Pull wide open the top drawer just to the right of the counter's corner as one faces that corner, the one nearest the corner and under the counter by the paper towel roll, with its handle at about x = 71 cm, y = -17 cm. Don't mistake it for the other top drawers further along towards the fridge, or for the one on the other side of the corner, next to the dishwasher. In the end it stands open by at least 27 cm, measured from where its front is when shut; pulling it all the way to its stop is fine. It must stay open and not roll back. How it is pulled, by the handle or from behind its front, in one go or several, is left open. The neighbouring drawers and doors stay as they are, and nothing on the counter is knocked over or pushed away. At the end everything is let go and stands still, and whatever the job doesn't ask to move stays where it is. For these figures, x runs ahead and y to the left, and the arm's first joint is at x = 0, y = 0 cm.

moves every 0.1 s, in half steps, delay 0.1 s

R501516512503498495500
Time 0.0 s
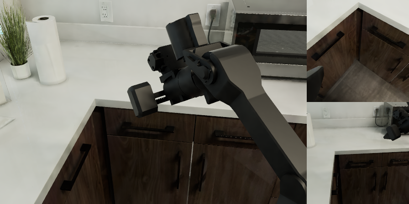C533 R506590391463564568587498549086

R504530524508496492500
R507556542512492484500
R510570553517490479500
R510594570519488472500
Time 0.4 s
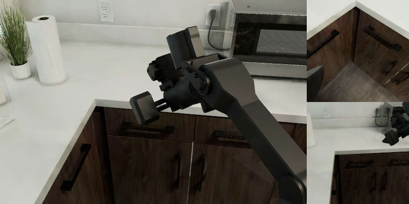C533 R507600398466563570584487553086

R510604578523486469500
R511608582525486469500
R511608582525486469500
R510606584525486469491
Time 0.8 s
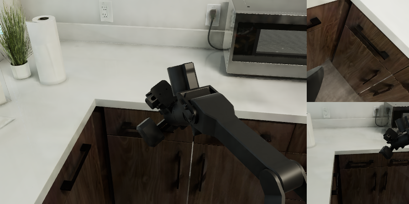C533 R509622413470558576572462557086

R510604584527484468491
R510606584525486469489
R508604585525486469493
R507602587524486467487
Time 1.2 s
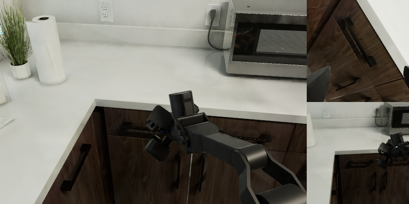C533 R511644430473550582555438556063

R505602588524486467495
R501600591525484469486
R500598593525484469494
R497594596525486469486
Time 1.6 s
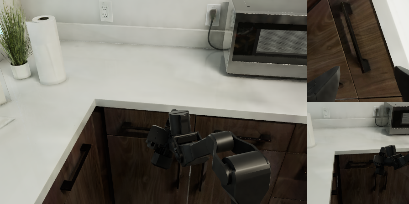C533 R512666447473543586533420550044

R495592599525486469500
R489576590523488471500
R488562580521490476505
R487538559514492484500
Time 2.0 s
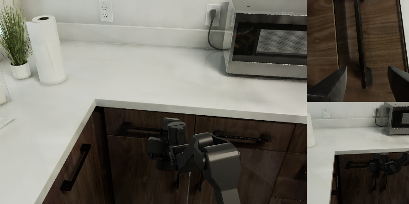C533 R510683465472535589511409539040

R491524544510494489500
R495508522505498495500
R500502508
hold
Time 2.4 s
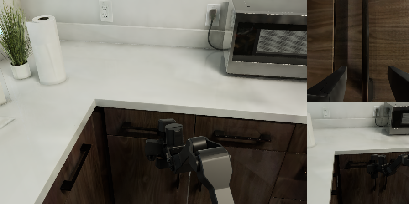C533 R509687470471533590506407536040

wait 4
R492506523
R483514546501500498500
R479520570
R475524579503502497500
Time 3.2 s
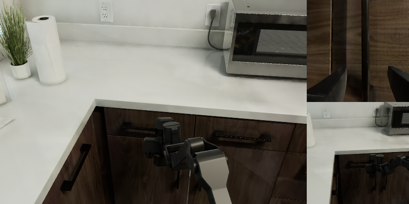C533 R506689478471532590506407535040

R478520566
R482514548
R491508527500500500493
R496504516500498500493
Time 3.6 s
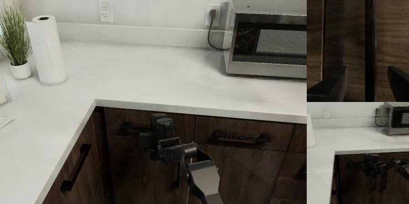C533 R503693489472532591505406534035

R498502507500500500465
R499500502500500500469
R500498500500500500481
R500502500500500500490
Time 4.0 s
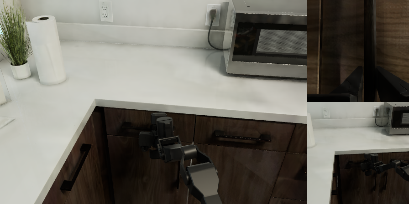C533 R503693490472531591505406534010

R499502498500500500491
R502500499500500500491
hold
hold
hold
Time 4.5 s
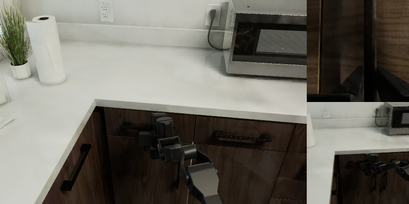C533 R503693490472531591505406534010

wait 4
R497502488
R496502478
R494502460
R492502446
R489504426
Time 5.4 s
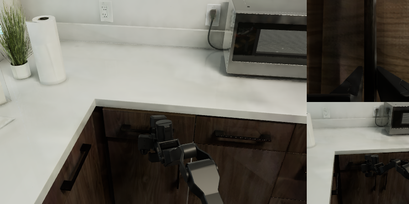C533 R502693482472531591505406534010

R485504413
R484502401
R484504394
R483504391
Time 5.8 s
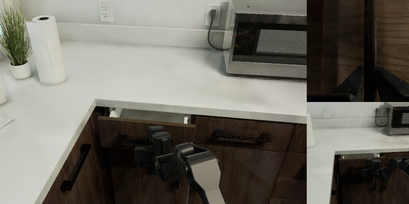C533 R499693463472531591505406534010

R483504391
R483504391
R484502393
R484502393
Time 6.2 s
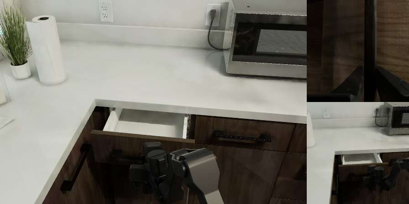C533 R496693442472531591504406534010

R486502392
R486500400
R486500409
R489502428
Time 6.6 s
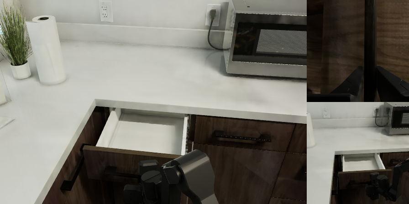C533 R492694422472531591504406534010

R490500440
R494498460
R497500472
R497498488
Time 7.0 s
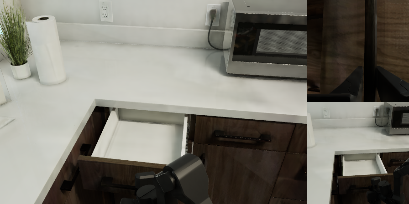C533 R491694412472531591504406533010

R499496496
R500496500
hold
R500498500499500502531
R500496500501500502531
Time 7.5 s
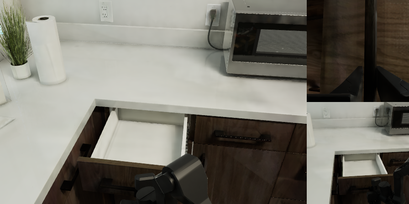C533 R491693412472531591503406533014

R500498500501500502526
hold
hold
hold
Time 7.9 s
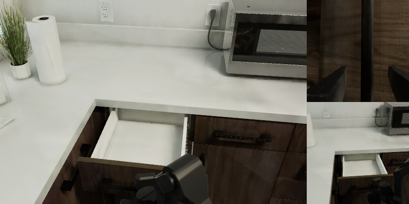C533 R491693412472530591504406533040

hold
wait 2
R505496486496498501500
R508492469494496502500
R514486451491492504500
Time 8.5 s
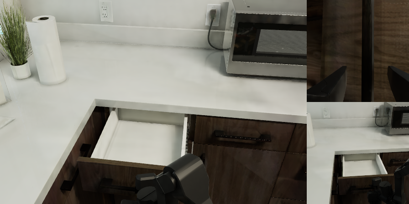C533 R492692409471533590504407535040

R518482442489490507500
R514486453491492506500
R510492468495496503500
R505494486
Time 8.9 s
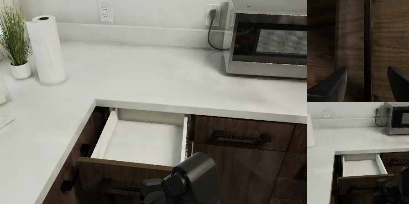C533 R495690400465537586506409541040

R501496496
hold
hold
hold
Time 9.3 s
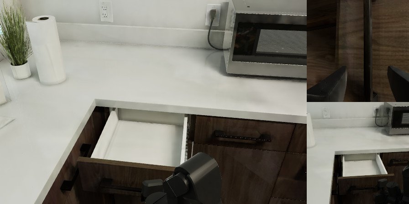C533 R495689399465537586506409541040

hold
hold
hold
hold
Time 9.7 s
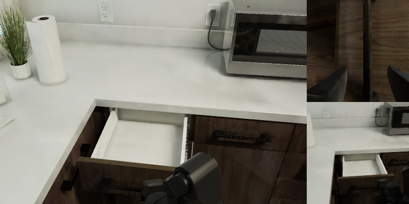C533 R495689399465537586506409541040

hold
hold
hold
hold
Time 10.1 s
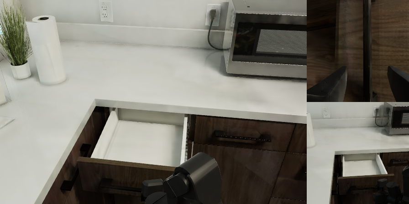C533 R495689399465536586506409541040

hold
hold
hold
hold
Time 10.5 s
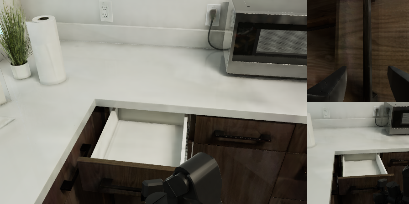C533 R495689399465536586506409541040

done
